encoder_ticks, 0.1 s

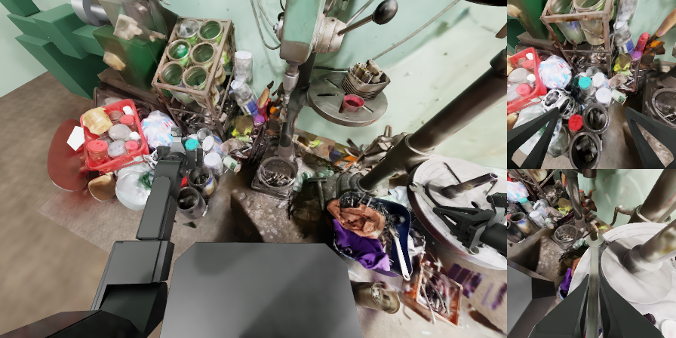R joints 41 49 -27 -87 -43 38 11, 363 -497 464, 75 27 -61, 35 -94 1, 14. L joints 5 -9 1 86 0 1 -35, 599 282 413, 82 11 -56, 4 -99 -15, 99. Torso joints 240. Base. Camera 220 25 935, 50 0 -87, 1 -100 0
2509,2611,1743,1054,1564,2477,2178,14,2102,1947,2055,3025,2052,2058,1649,99,240,0,0,2048

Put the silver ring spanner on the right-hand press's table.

2513,2609,1744,1054,1566,2476,2179,30,2102,1947,2055,3025,2052,2058,1649,99,240,0,0,2048
